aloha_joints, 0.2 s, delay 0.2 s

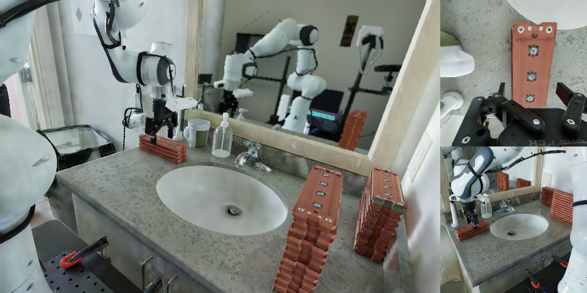R joints 13 21 8 -113 -4 134 -69, 567 223 56, 0 0 -100, -100 -3 0, 88. Camera -44 -374 401, 81 45 -38, 52 -85 11
[0.235, 0.368, 0.146, -1.977, -0.071, 2.332, -1.201, 1.00]

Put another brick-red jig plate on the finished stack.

[0.235, 0.368, 0.146, -1.977, -0.071, 2.332, -1.201, 0.49]
